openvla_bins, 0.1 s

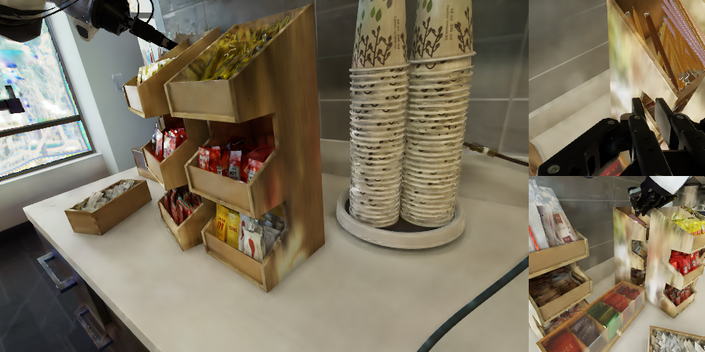R -208 -299 664, 86 37 35, 22 34 -91, 18. Camera 329, -12 -92 -38

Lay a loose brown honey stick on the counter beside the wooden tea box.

134 124 127 129 127 124 51
